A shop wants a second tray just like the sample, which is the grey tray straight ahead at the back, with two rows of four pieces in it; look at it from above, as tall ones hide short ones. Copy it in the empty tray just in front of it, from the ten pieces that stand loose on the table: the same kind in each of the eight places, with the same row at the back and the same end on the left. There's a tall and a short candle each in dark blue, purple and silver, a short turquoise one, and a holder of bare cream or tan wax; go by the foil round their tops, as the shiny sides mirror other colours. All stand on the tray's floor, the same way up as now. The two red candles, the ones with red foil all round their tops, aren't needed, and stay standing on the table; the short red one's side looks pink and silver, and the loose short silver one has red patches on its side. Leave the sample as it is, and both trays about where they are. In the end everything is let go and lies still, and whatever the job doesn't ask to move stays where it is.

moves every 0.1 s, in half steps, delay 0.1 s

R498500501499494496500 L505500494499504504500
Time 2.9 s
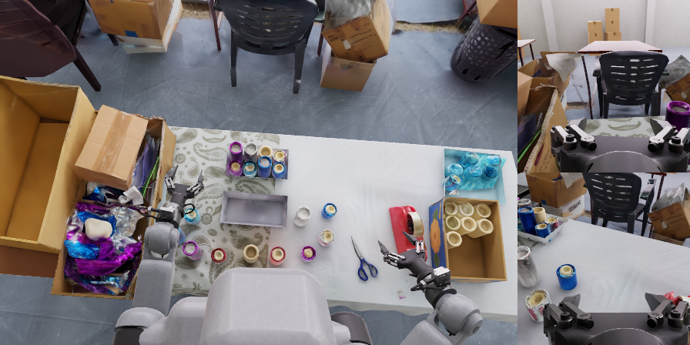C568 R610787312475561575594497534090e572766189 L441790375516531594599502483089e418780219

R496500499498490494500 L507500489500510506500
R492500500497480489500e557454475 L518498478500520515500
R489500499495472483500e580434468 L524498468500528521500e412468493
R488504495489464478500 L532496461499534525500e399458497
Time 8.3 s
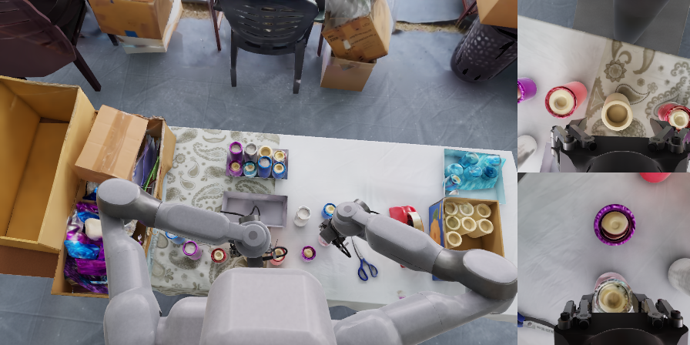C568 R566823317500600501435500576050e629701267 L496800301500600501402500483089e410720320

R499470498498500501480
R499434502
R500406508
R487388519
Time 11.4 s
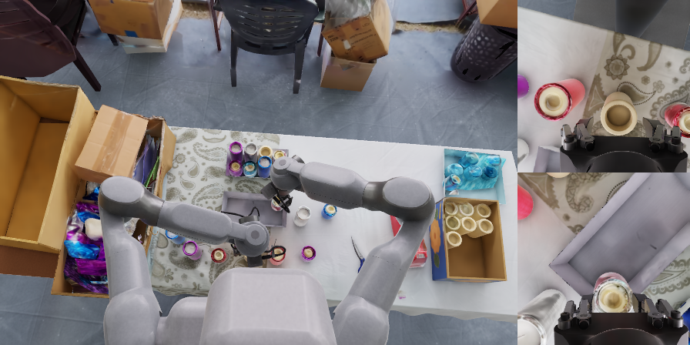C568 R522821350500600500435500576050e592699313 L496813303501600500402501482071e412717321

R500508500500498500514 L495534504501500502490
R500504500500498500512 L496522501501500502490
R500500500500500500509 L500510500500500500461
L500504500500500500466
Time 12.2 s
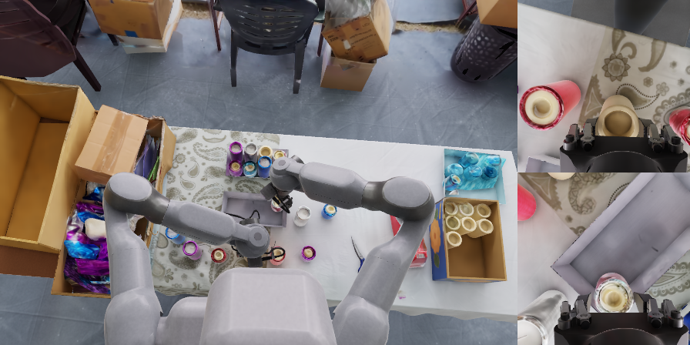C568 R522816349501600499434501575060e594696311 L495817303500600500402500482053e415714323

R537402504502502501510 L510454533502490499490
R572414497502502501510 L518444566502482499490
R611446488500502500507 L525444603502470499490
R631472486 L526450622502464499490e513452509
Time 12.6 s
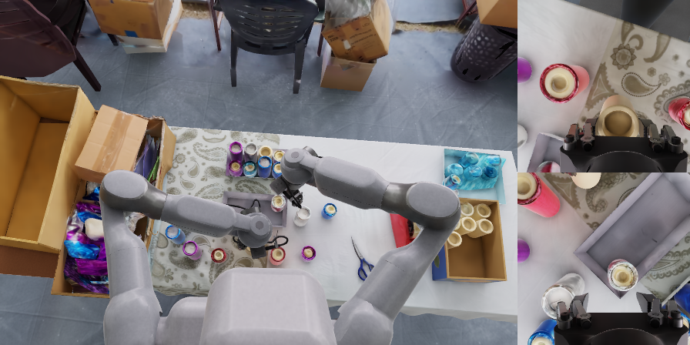C568 R533800348500600500433500574070e604689302 L498808314499600500405499470053e415710324

R640504479 L529458631501462498490e524452512
R637522478 L531462637504462499490
R623544478 L528472627504464499490
R607556481 L526478615502464499490
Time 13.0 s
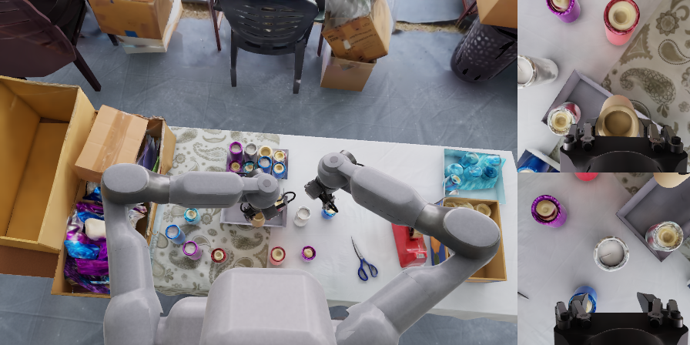C568 R559804345500600501433500574070e617689288 L503801339500600500416500446053e419704325

R575548484 L518486582500474500490
R546536486 L514492554502484499490e529476506
R519516494 L507496523500494500490e516476504
R509506495 L500494515
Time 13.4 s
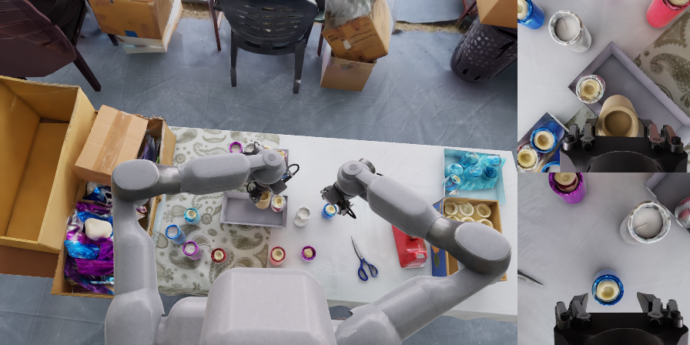C568 R570811343500600500434500575070e622692281 L506799351500600500424500435053e424703327

L501498504
hold
hold
hold
hold
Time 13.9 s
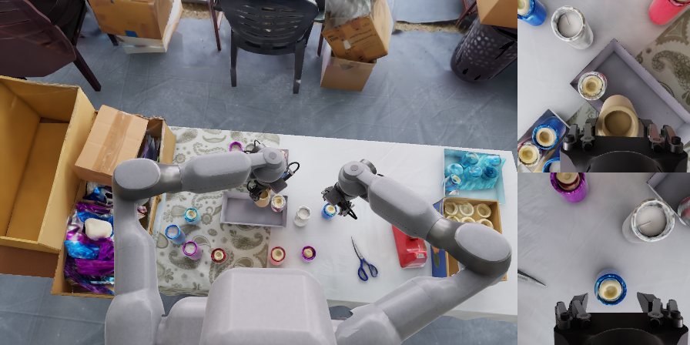C568 R570811343500600500434500575070e622692281 L506799351500600500424500435053e425702327

hold
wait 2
R499518498 L498514499
R501536498 L498530499
R501548496 L497556497
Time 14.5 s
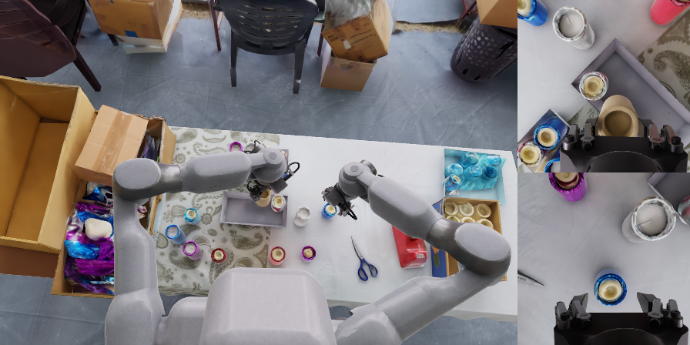C568 R570814343500600500434500575070e622693282 L506802351500600501424500435053e425703327

R499552498 L498572499
R498540499500500500491 L497566497
R499526496500500500491 L498552499
R498512499500500500461 L501534502
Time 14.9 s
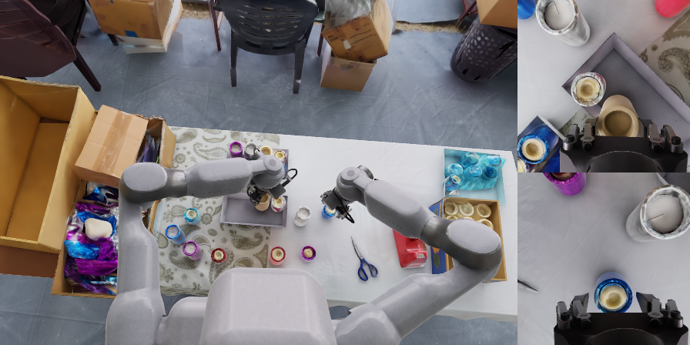C568 R570822342500600500435500576063e621695284 L506814351500600500424500435053e427709326

R498506501500500500466 L498522501
R497500503500500500477 L498512501500500500514
R496500501500500500481 L500506500500500500508
R496486501500500500481 L500504500500500500505
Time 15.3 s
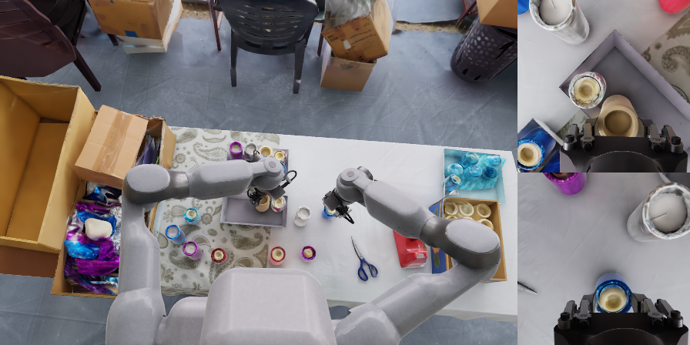C568 R570823342500600500435500576048e621695284 L506817351500600500424500435061e427711326

R496470501500500500481
R497430505 L499490498
R498396507 L499476498
R471380509 L498452501
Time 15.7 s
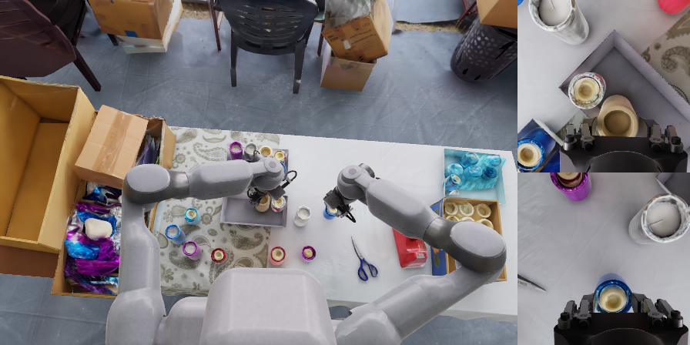C568 R571812341501600498435502576048e622692282 L506815351500600500423500436061e427709326

R449378503 L499438502
R414396499 L479448498502502499510
R393414497 L455464490502506499510
R373442488502494499490 L417480481500510500507
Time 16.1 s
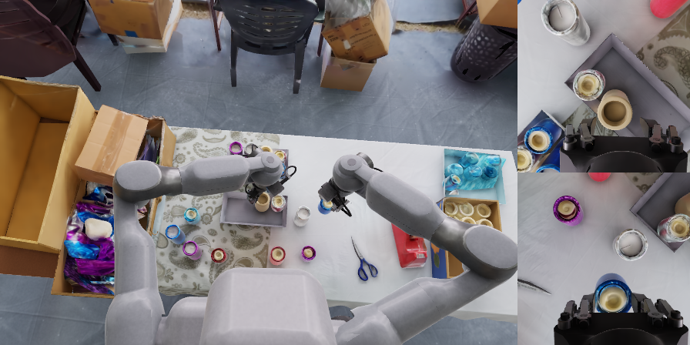C568 R556792340500600499437501577048e619686283 L501805351500600501423501437069e419704325

R367462488502494499490e436452578 L395486477500516500500
R366498484502494499490e421464586 L382498475498516501500
R374524483503494497490 L385502472500516500500
R399560478499494498490 L383510472500516500500e405476449
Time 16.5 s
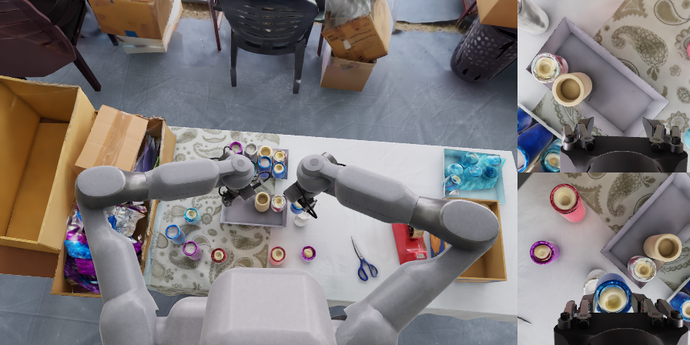C568 R531790338500600501436499577048e608682297 L478804347500600501416501446070e400699318

R424582483498494501490 L385514472498516501500e410480443
R461572489 L381520473501516502500
R483550491 L385524472500514500500
R494524495 L400528472498512501500
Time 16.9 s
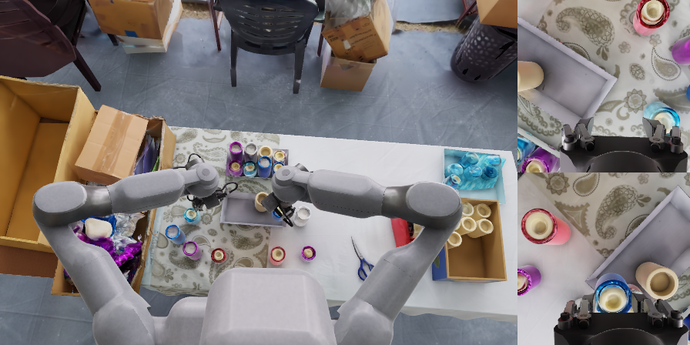C568 R521803336500600501435499576048e599686307 L454807342501600501410501456070e383697306

R497508497 L412530478498512501500
Re491486505 L441522484500508500500
Re491484505 L460516491500502500500
R501496504 L484506494
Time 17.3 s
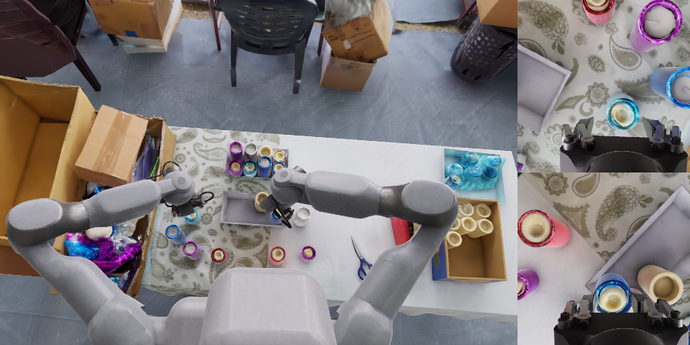C568 R521804335500600500435500576048e598686308 L441812339501600501408501462070e373697297

R499496502 L493502498e494510493
Le497510497
hold
hold
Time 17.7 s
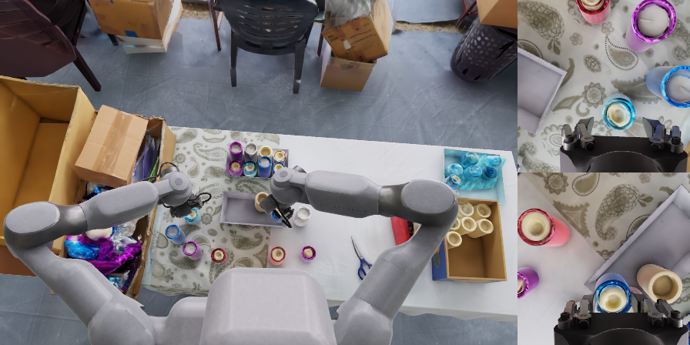C568 R520804335500600500434500576048e597686308 L440812339501600501408501462070e372698296

hold
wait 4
R500516500 L498518499
R500532500 L497534497
R503558495 L497546497
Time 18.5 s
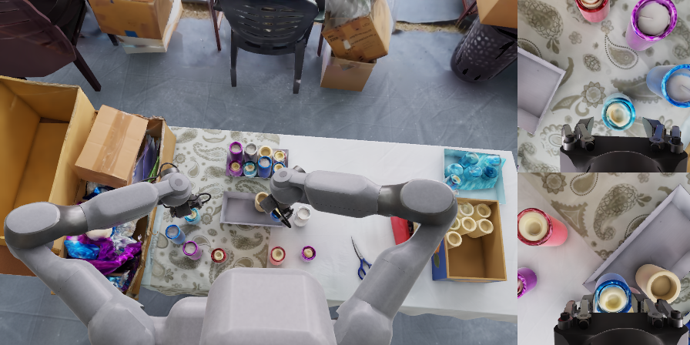C568 R520806336500600501435499576048e597687309 L440815339501600501408501462070e373700297

R503574495 L499550498
R502568493 L498538499499500502490
R502556493 L498526499499500502490
R501538498 L501512502500500500461
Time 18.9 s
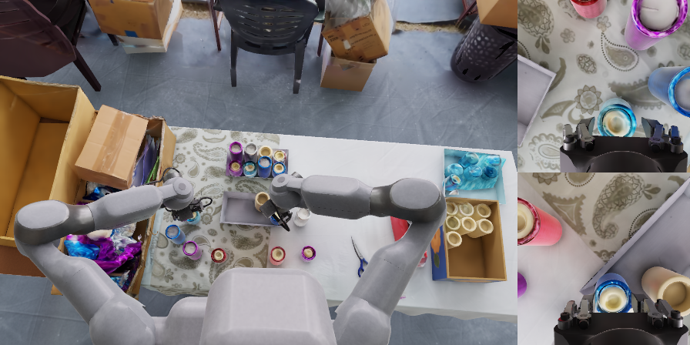C568 R520819336499600501434499576048e594693311 L439823339500600501407500462062e374703298

R501526498 L500506500500500500466
R500512500499500498514e490498507 L500502500500500500478
R501506498499500498513e491492505 L500502500500500500479
R500502500500500500511 L502486499500500500479
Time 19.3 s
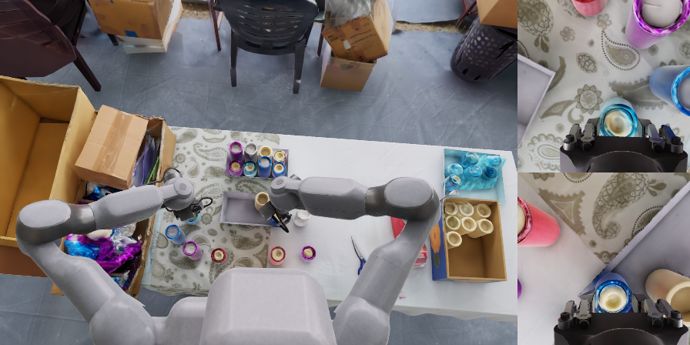C568 R520822335500600500434500576057e593694312 L439823339500600500408500462050e375703299

L502472499500500500479
R502488499 L538454501502494499490
R502474499 L571442502502488499490
R502452501 L609444501501486498490e548508548
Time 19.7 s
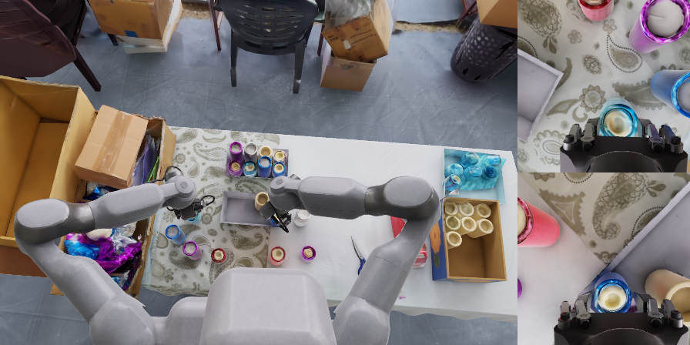C568 R520820335500600500434500575060e593692311 L446816338499600500410499457050e378702302

R501438504 L624452503501482498490e566516560
R515448487501500502510 L635468497499480498490
R528464469497500505510 L634476502500478500490
R554484438494502508507 L623494501500480500490
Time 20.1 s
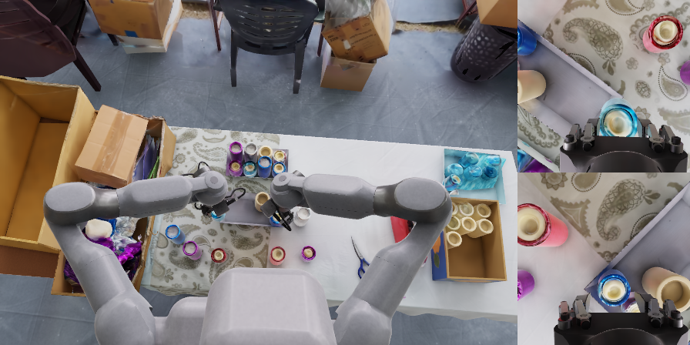C568 R522810332499600499434500575068e599687306 L472808338499600501418500443050e392704313

R572494420492502509500e585486422 L613506502499482498490
R583502406490502509500e592494404 L577512500499486498490
R583504408491504511500 L549510502500492500490
R574506413491506511500 L521506502e526494511
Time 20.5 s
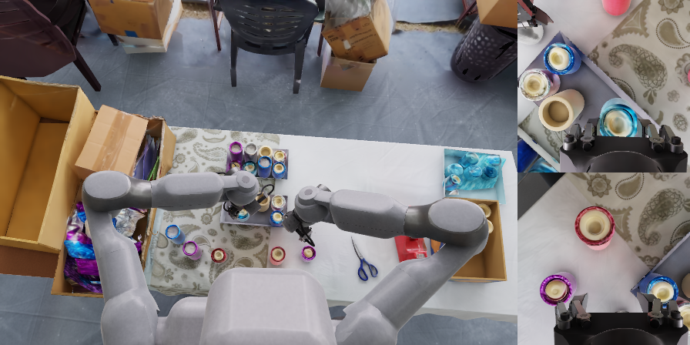C568 R537810315492599493433500574070e614686291 L489810338500600501423500436050e406707321

R567508424492506509500 L508500500e512484507
R545504447493504506500 L497498505
R529502464495504506500
R512500486
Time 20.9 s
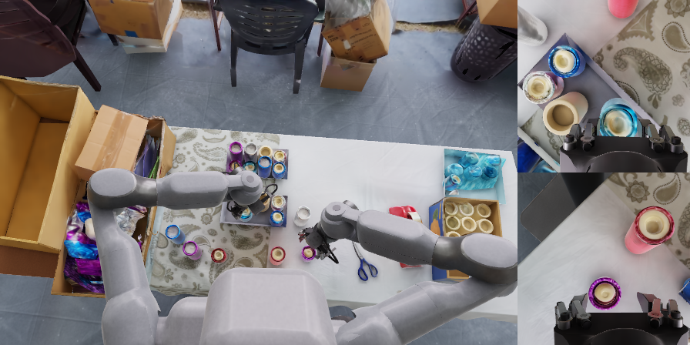C568 R547811304487599489434500575070e625689275 L490810338500600500424500436050e409707322

R505502494
R501500498
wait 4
R501518498 L499512498
R501536498 L499522498
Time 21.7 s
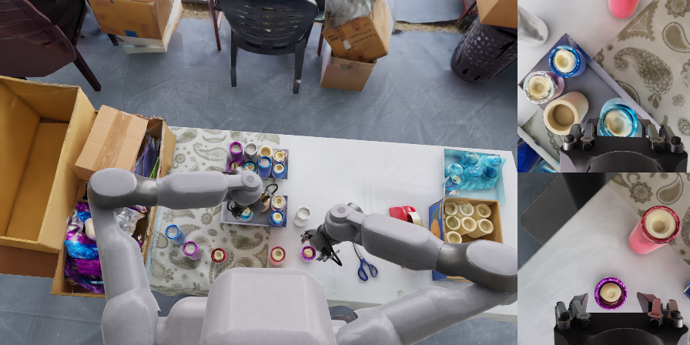C568 R547812303486598490435499576070e626690273 L490811339500600501424500435050e409707322

R503550495 L499538496
R503554495 L499548498
R503542495499498498491 L499546496
R501528496499498498491 L498538499
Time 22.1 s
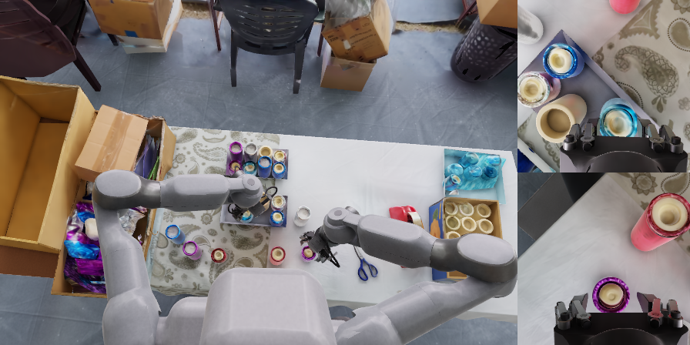C568 R547820303486598490435499576069e625691276 L490818338500600501424500435050e410710322

R499514498499500498461 L500524500
R502506499499500498466 L498516501
R500502500500500500477 L500508500500500500514
R500502500500500500481 L499506498500500500511
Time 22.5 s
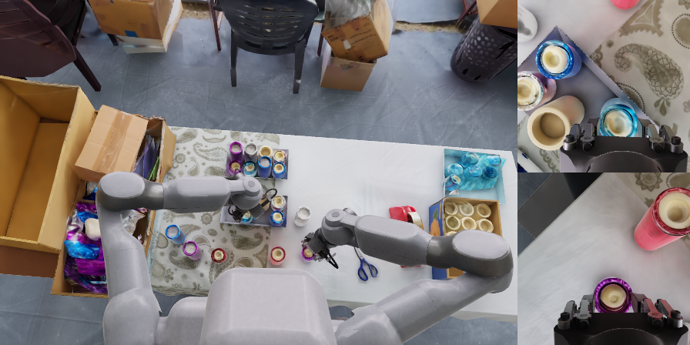C568 R547823303487599489434500575048e624692278 L490822338500600500424500435051e411713322

R500488500500500500481 L499504498500500500509
R500474500500500500481
R499436502 L499488498
R497408505 L500474500
